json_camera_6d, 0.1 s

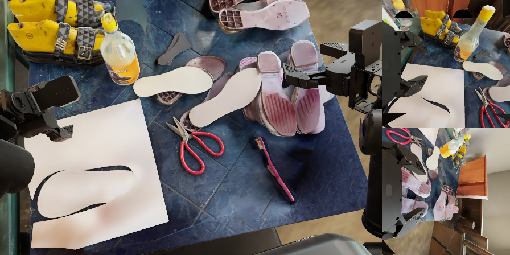R 262 -174 743, -42 -44 79, 86 -47 19, 108. L -317 -40 739, -5 -10 99, 37 92 11, 80. Camera 807, 0 -34 -94
{"right": {"position": [0.262, -0.174, 0.743], "rotation": [-0.287, -0.762, -0.581, 0.861, -0.471, 0.193], "gripper": 0.108}, "left": {"position": [-0.317, -0.040, 0.739], "rotation": [0.928, -0.373, 0.011, 0.370, 0.923, 0.109], "gripper": 0.080}}

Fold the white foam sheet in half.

{"right": {"position": [0.262, -0.174, 0.743], "rotation": [-0.287, -0.762, -0.581, 0.861, -0.471, 0.193], "gripper": 0.108}, "left": {"position": [-0.317, -0.035, 0.741], "rotation": [0.953, -0.294, 0.076, 0.289, 0.955, 0.070], "gripper": 0.080}}
